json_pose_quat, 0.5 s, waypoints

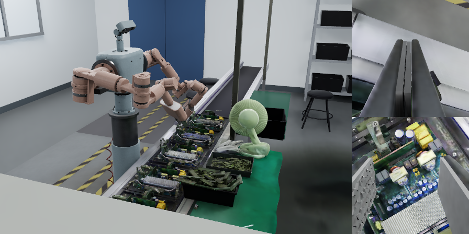R 374 6 203, 21 54 -81, 87 -49 -10, 39. L 196 376 51, -62 -1 -79, -27 94 20, 0. Camera 946 -1677 893, -32 88 -34, 94 34 0
{"right": {"position": [0.374, 0.006, 0.203], "rotation": [0.195, -0.829, -0.467, -0.237], "gripper": 0.039}, "left": {"position": [0.196, 0.376, 0.051], "rotation": [0.321, 0.162, -0.932, -0.053], "gripper": 0.000}}

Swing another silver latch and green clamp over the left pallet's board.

{"right": {"position": [0.375, 0.006, 0.202], "rotation": [0.193, -0.831, -0.464, -0.239], "gripper": 0.040}, "left": {"position": [0.220, 0.396, 0.051], "rotation": [0.321, 0.166, -0.931, -0.054], "gripper": 0.001}}
